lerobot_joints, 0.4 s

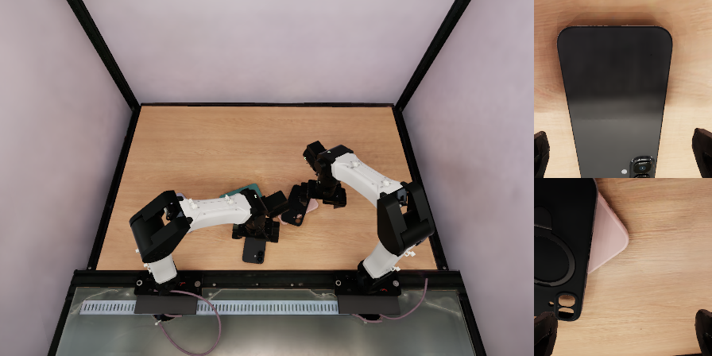R joints 28 96 68 -66 -3 34, 240 -171 85, -8 0 -100, -12 -99 1, 93. L joints -60 101 63 -50 1 -55, 146 37 39, 1 -2 -100, -10 -99 2, 93. Camera -162 10 962, 49 -1 -87, 0 -100 1
{"right_j1.pos": 27.6, "right_j2.pos": 95.7, "right_j3.pos": 68.0, "right_j4.pos": -66.0, "right_j5.pos": -3.0, "right_j6.pos": 34.2, "right_grip.pos": 99, "left_j1.pos": -60.2, "left_j2.pos": 100.8, "left_j3.pos": 62.7, "left_j4.pos": -50.3, "left_j5.pos": 0.8, "left_j6.pos": -55.2, "left_grip.pos": 99}

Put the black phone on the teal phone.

{"right_j1.pos": 27.6, "right_j2.pos": 95.7, "right_j3.pos": 68.0, "right_j4.pos": -66.0, "right_j5.pos": -3.0, "right_j6.pos": 34.2, "right_grip.pos": 100, "left_j1.pos": -60.9, "left_j2.pos": 103.4, "left_j3.pos": 60.3, "left_j4.pos": -47.0, "left_j5.pos": 0.2, "left_j6.pos": -55.4, "left_grip.pos": 100}
